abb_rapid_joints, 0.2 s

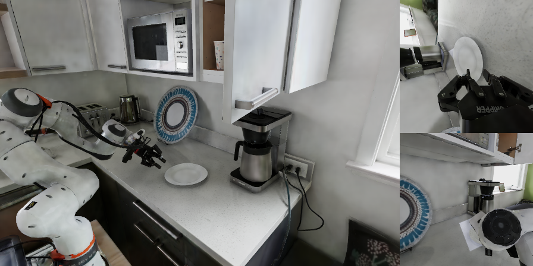R joints -58 -43 97 -136 -16 138 14, 480 192 67, 48 -64 -60, -37 48 -80, 40. Camera -80 -705 643, 64 68 -36, 72 -69 -2
MoveAbsJ [-58.3,-42.7,96.7,-136.0,-15.6,138.3,13.8], vmax, fine, tool0;
g_MoveTo 40.0;

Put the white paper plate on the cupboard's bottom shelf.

MoveAbsJ [-60.1,-45.0,99.6,-133.3,-14.7,136.1,16.0], vmax, fine, tool0;
g_MoveTo 39.6;
